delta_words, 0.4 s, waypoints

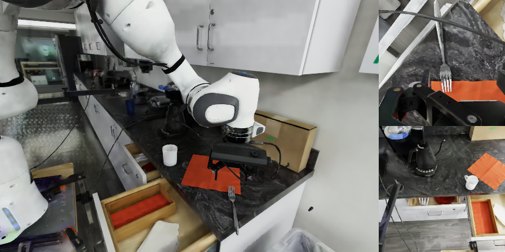R 142 387 494, 3 100 9, -97 0 23, 87. Camera 511, 1 37 93, 100 -2 0

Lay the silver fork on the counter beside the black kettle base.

R right 30 down 12 near 23 tipaway 3 ccw 5 open 1
